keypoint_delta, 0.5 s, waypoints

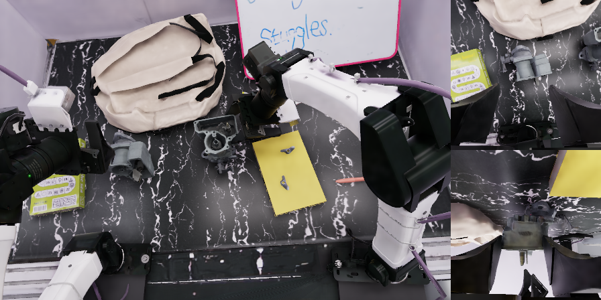R -26 642 308, -39 92 -6, 25 4 -97, 67. L -322 520 211, 9 71 70, 99 -3 -10, 82. Camera 717, -7 93 36, 100 8 0

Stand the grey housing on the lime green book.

R505489488492502508504494471 L529520530560493432600495518
